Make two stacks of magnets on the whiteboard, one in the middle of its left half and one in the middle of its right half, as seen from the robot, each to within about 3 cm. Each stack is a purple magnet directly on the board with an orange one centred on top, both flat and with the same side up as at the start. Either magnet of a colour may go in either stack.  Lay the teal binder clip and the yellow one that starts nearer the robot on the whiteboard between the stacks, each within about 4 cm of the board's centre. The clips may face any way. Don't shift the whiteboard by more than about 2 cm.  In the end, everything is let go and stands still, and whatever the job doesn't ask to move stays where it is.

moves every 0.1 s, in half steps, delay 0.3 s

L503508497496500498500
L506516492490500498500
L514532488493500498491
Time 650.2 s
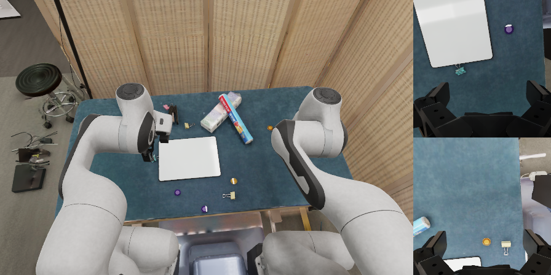C559 R577701356501600504500504400085e576620234 L453701358499600504497504400085e449620236

L518538487497500500491
L521550482500500500489
L522556479500500500494
L522558479502500499491
L522558479502500499495
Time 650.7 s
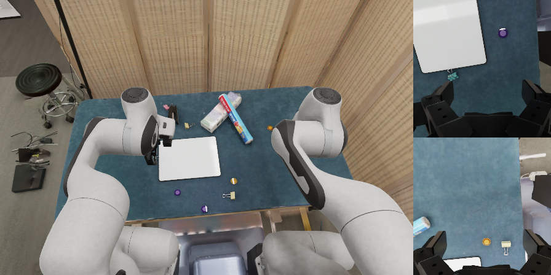C559 R577701356501600504500504400085e576620234 L455708355500600499497499400075e449619238

L520558480502500499491
L521558482500500500494
L520560483500500500491
L520560486500500500494
L517560486502498499491
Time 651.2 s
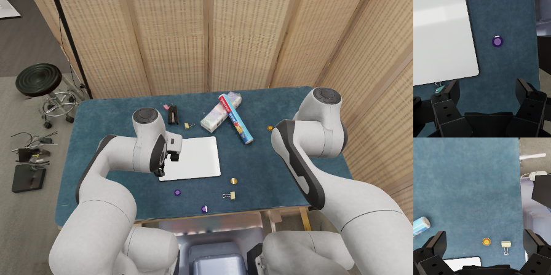C559 R577701356501600504500504400085e576620234 L460723350501600499496499400061e449619238

L518560484500498500494
L518562487
L517564489
L513564491
L512564490
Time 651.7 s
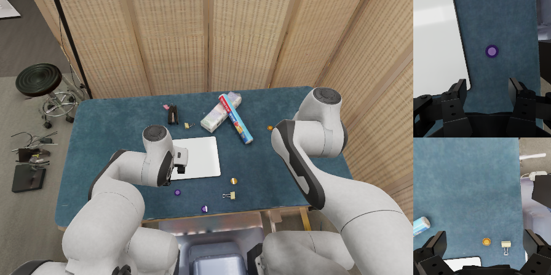C559 R577701356501600504500504400085e576620234 L465738345500600499497499400047e449617244

L512560492
L510552497
L504538499e601506526
L502530499e591508514
L502530496e566506522
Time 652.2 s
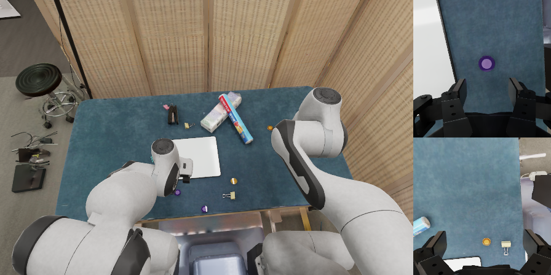C559 R577701356501600504500504400085e576620234 L468754343500600498497498400047e453612259

L503532497e528500539
L503524500
L503514503
L501512502
L501516502
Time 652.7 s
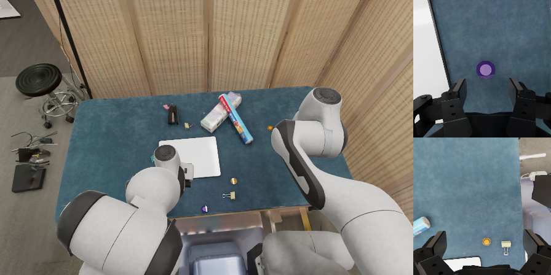C559 R577701356501600504500504400085e576620234 L468762342500600499497499400047e465613267

L501516502
L501514502
L503506500
hold
hold
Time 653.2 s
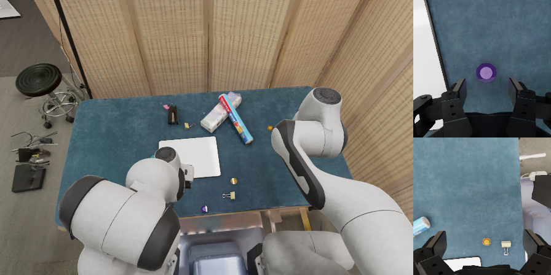C559 R577701356501600504500504400085e576620234 L468765342500600499497499400047e464612274

hold
L503510500
L504518502
L504532502
L503536503
L501534502
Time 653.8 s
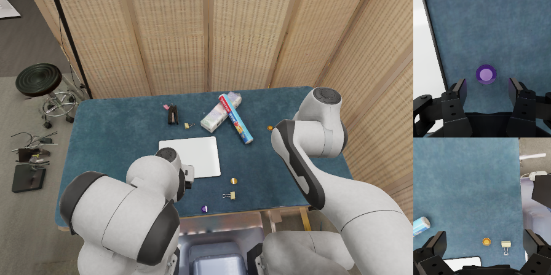C559 R577701356501600504500504400085e576620234 L469767342500600499497499400047e463612278

L500524503
L498514501
L500510500
L503512500
L503510500
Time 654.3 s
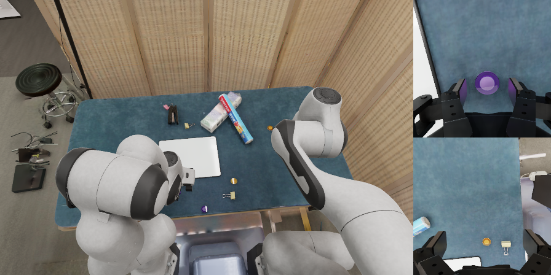C559 R577701356501600504500504400085e576620234 L469774342500600499497499400047e456614293

L501508502
L500500503502500499460
L500498500502502499460
L502498499500500500460
L499498498500500500467
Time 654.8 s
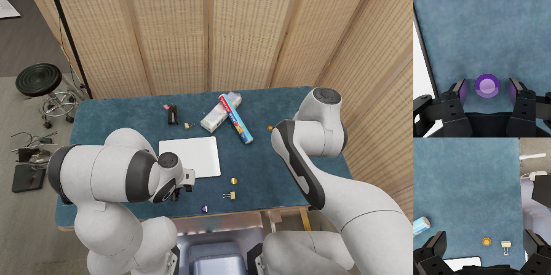C559 R577701356501600504500504400085e576620234 L469776342500600499497499400045e451615298

L499492498500500500473
L499486498500500500473
L497472497501500502473
L502460496
L503458497e545490409
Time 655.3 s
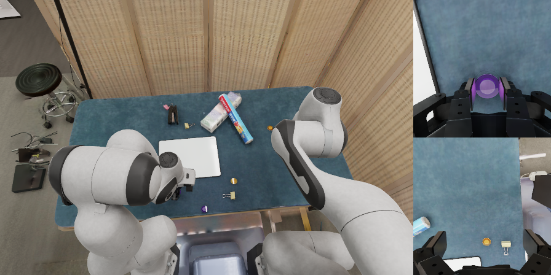C559 R577701356501600504500504400085e576620234 L469775343501600500497500400027e453614295

L502462499e531494419
L499484498
hold
L499504498
hold
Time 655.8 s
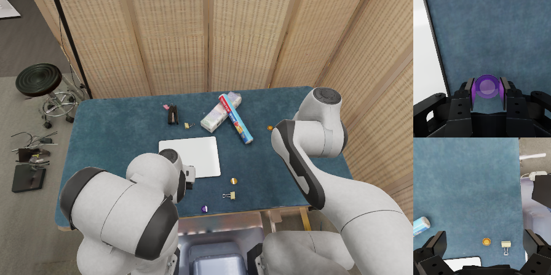C559 R577701356501600504500504400085e576620234 L469767343500600501497501400027e463612278

hold
hold
R490502498496500501500 L498486513
R480504496490500501500 L495472522
R462508496492500499500 L492468543
R452508496 L489476554
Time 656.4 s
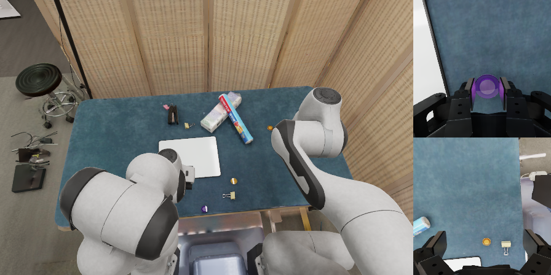C559 R577701356500600503500503400085e576620234 L469767343500600500497500400027e463612278

R440512491 L486488564
R434516488 L488492563
R433518489 L491496563
R433518489 L489498564
R434518491 L489506564
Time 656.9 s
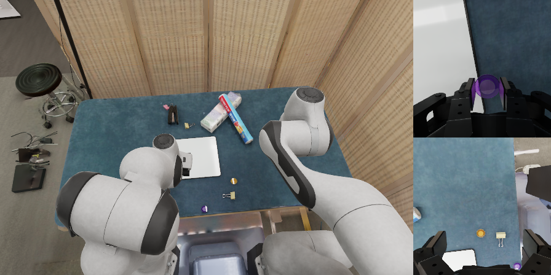C559 R566704354501600499500499400085e576619236 L466761355501600501497501400027e462612279

R433520492 L491510563
R434522491 L491518560
R434524491 L489522562
R436524489 L489530552
R441524493 L493530541
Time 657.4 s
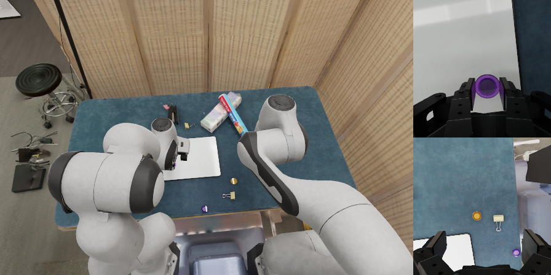C559 R549708351501600499501499400085e576618237 L463761372501600501497501400027e453614294

R462516496 L498522523
R472516498 L501516517
R473516496 L500516513
R471518496 L499520511
R479512497 L499514508
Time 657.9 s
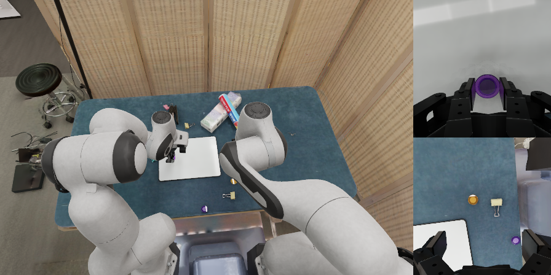C559 R535714349501600499500499400085e575617241 L461767382501600500497500400027e442619308

R489512499 L500510506
R492514499 L501510504
R490516498 L503514503
R492512499 L501512504
R494506500 L501510504
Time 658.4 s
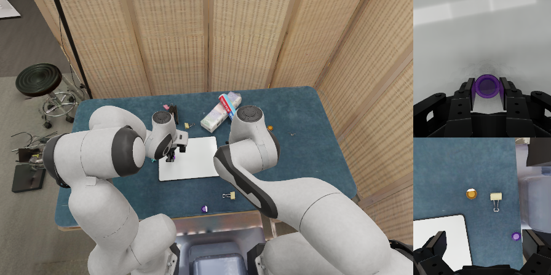C559 R531717348501600499500499400085e575616243 L461770384500600500497500400027e440622312

R497502500 L503510503
L501510502
L501508502
L501504502500500500514
L504504502500500500511
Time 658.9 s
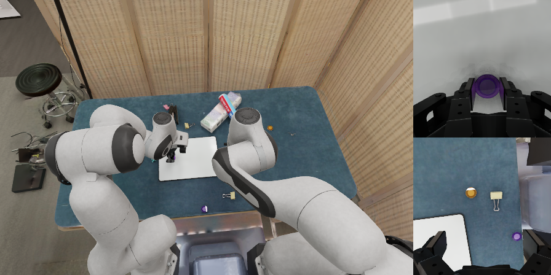C559 R530719348501600499500499400085e574615245 L460773385500600500497500400027e439623314

L503504500500500500511
hold
hold
hold
hold
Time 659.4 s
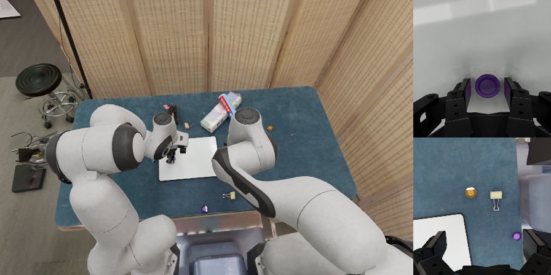C559 R529719348501600499500499400085e574615245 L461774385500600500497500400038e439624315

hold
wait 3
R493506495 L500490500
R489512491 L500480500
R479524481500500500490 L496460498
R475532477501500502490 L494448492
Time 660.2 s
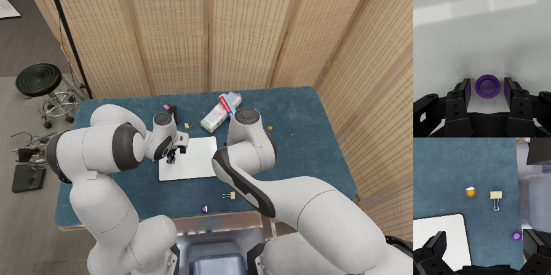C559 R529719348501600499500499400085e574615245 L461774385500600500497500400038e439623315

R467540470501500502487 L488436489
R467542468500500500494 L487432488
R464544467500500500489 L479432484497500500509
R464544470500500500493 L474436482497500500509
R466546469500500500490 L469440482499502498512
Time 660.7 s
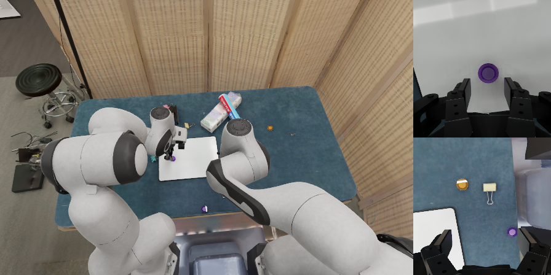C559 R523726342500600499500499400071e574615245 L459762385500600501497501400038e444618305

R466548469500500500495 L466442482499502498506
R465548472501500502490 L461446476499500498510
R468550472500500500494 L458450475500500500505
R469550473500500500490 L454456474500500500511
R469552473500500500495 L451460473499500498506
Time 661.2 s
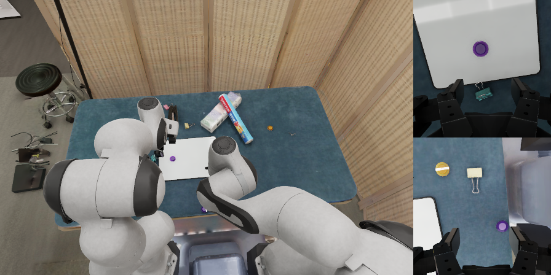C559 R513737334500600499501499400056e572614251 L451746382500600500497500400053e455613288

R472554477 L448464473499500498510
R475556477 L444468471500500500506
R477558483 L443476470500502500509
R481560484 L441480468499502498506
R487558490 L440486470499500498509
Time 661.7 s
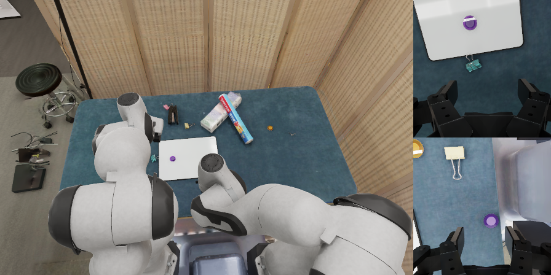C559 R505751326500600499501499400046e566612262 L438735376500600500497500400069e462612277

R490552495 L440490470500500500506
R497540500 L439496468500500500506
R498530501 L436500468
R500514503 L436500471
R500504503 L438500471
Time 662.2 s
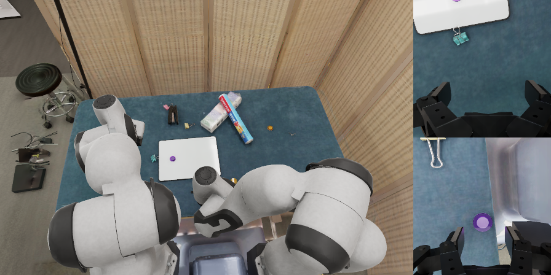C559 R501765322500600499500499400046e559613280 L422731369500600500497500400083e463612273

L438502471
L437502470
L440502473
L449500478
L463500484
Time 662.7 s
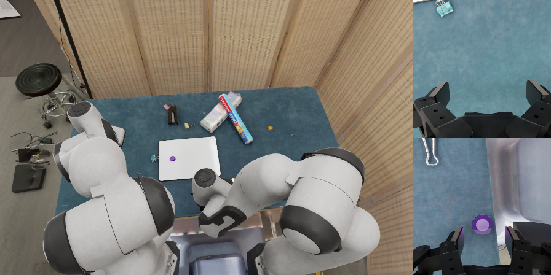C559 R501768322500600499500499400046e558614286 L405731362501600500497500400085e461612273

L471500488
L475500490
L475500490
L482502492
L486502493
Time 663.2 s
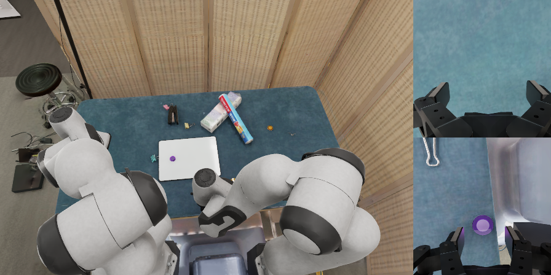C559 R501768322500600499500499400046e558614286 L394731357501600500497500400085e458611274

L489500493
L486500493
L486500493
L488502495
L492500497
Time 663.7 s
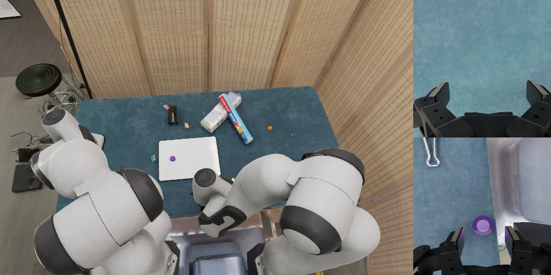C559 R501768323500600499501499400046e558614286 L389731355500600500497500400085e457611275

hold
hold
hold
R498512501
R498526504
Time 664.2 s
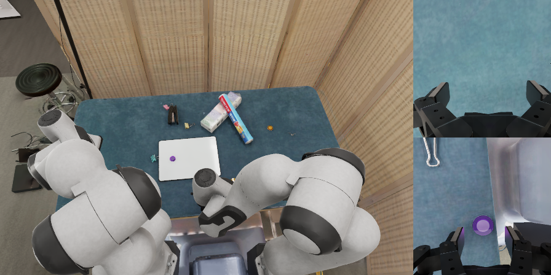C559 R501768323500600499501499400046e558615287 L387731354501600500497500400085e456611275

R496536501
R496536501
R496524501
R494518500
R496512501
R496508501
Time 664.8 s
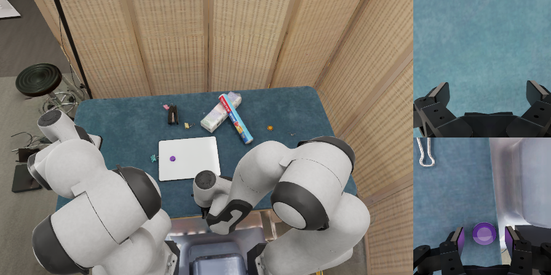C559 R502774323501600499501499400046e557617296 L387731354501600500497500400085e456611275

R497502500500502500460
R497500500500502500460
R497498500500500500460
R499498498500500500466
R499494496498500501473
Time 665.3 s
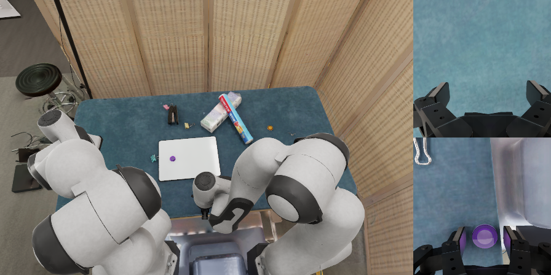C559 R501776323501600500500500400039e555619299 L387731354501600500497500400085e456611275

R499486498498500501473
R500470500500500500473
R500460500
R500464497
R502472496
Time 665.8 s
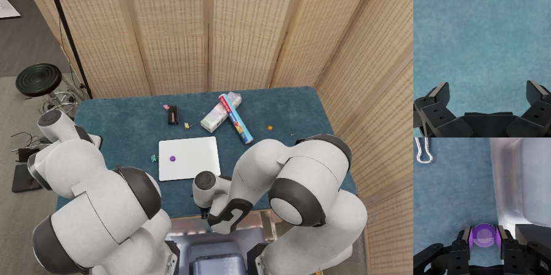C559 R501774323500600499501499400027e556618297 L387731354501600500497500400085e456611275

R502488499
R501496502
hold
hold
hold
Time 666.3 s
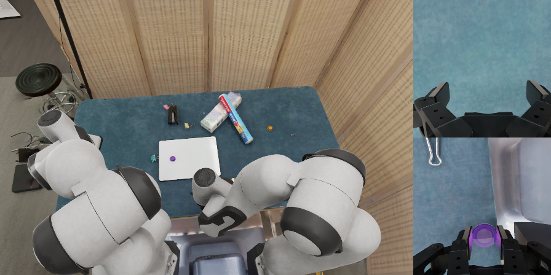C559 R501767323500600500501500400027e558614285 L387731354501600500497500400085e456611275

hold
R498486513
R497472524
R499468545
R500474555
R501486565
R499490569
R495494565
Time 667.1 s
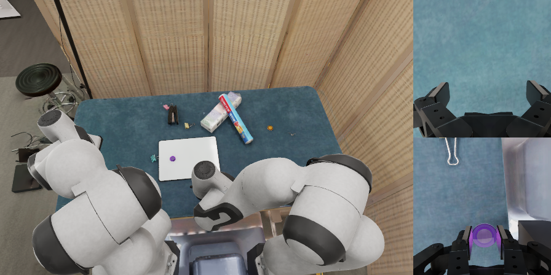C559 R501762329500600500501500400027e559614283 L387731354501600500497500400085e456611275

R496498566
R499500567
R499500567
R496500566
R496500566
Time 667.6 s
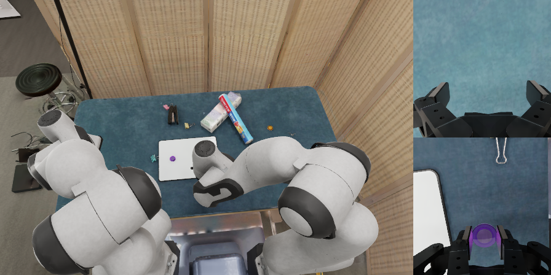C559 R500760347500600500501500400027e561615293 L387731354501600500497500400085e456611275

R496502566
R498500568
R496502566
R498506565
R496518564
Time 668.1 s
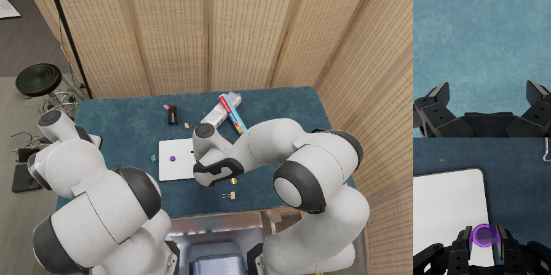C559 R500761365500600500500500400027e562620305 L387731354501600500497500400085e456611275

R495524562
R496516535
R498516528
R498516525
R498520528
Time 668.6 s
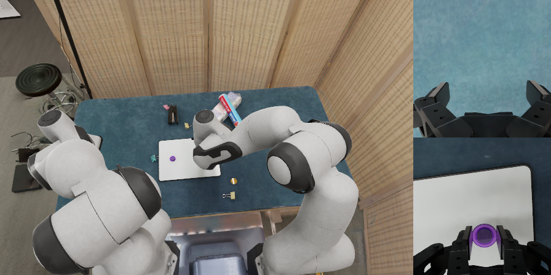C559 R499764381500600499500499400027e562626317 L387731354501600500497500400085e456611275

R500522521
R498516513
R495516512
R497512508
R500510506
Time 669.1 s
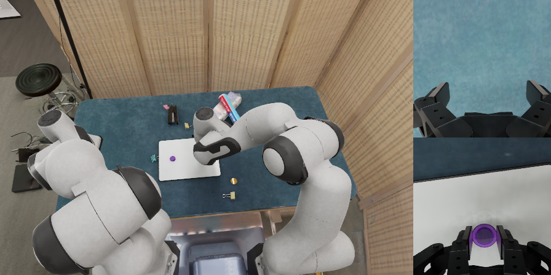C559 R499769386500600499500499400027e561631322 L387731354501600500497500400085e456611275

R498508504
R498512504
R498512504
R498510504
R497508503
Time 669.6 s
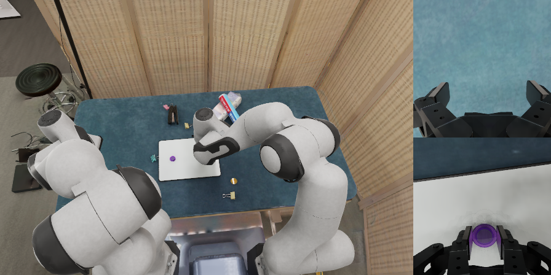C559 R499772388500600499501499400027e560633325 L387731354501600500497500400085e456611275

R498506501
R498504501500500500514
R498502501500500500511
R498502501500500500511
R498500501500500500505
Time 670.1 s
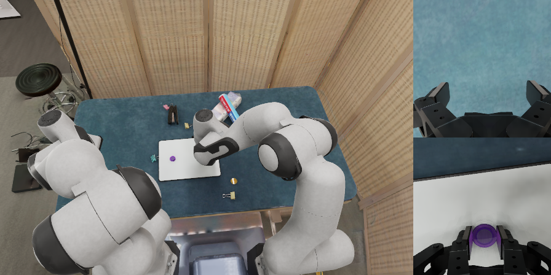C559 R499774388500600499501499400027e559634326 L387731354501600500497500400085e456611275

hold
hold
hold
hold
hold
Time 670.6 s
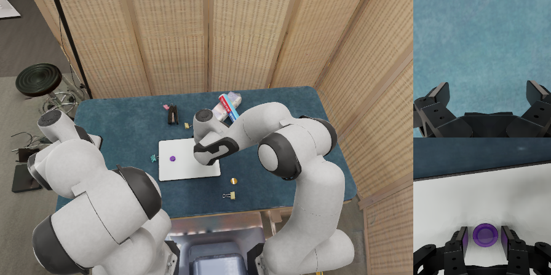C559 R499775389500600499501499400038e559635326 L387731354501600500497500400085e456611275

R502490499
R503480497
R511466491
R516458481
R531456471
R540458463
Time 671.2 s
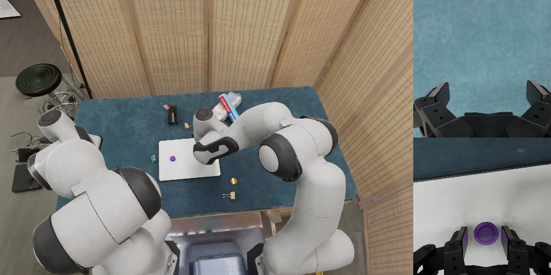C559 R499772389500600499500499400039e560633324 L387731354501600500497500400085e456611275

R546470455
R546476455
R548486454501500502505
R550490454501500502505
R549496453500500500506
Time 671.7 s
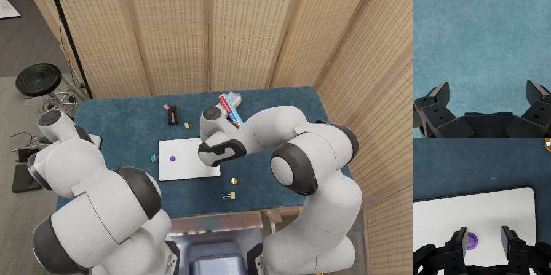C559 R508762381501600499500499400039e564624313 L387731354501600500497500400085e456611275

R549500453
R549502456
R550504454
R547508457
R538510462
